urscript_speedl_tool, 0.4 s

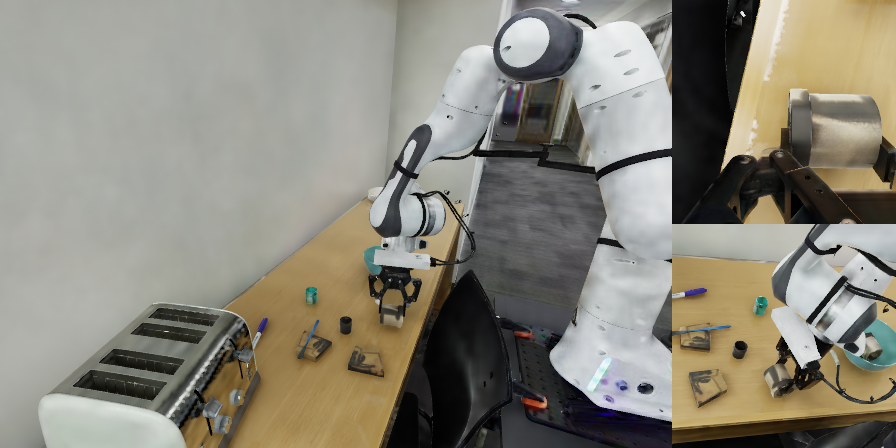R 163 564 800, -5 97 -25, -98 0 18, 59. Camera 607, 1 37 93, 100 -2 0

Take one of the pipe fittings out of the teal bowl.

speedl(in_tool([0.000, -0.001, 0.000, 0.00, 0.00, 0.00]), a=5)
rq_move(200)
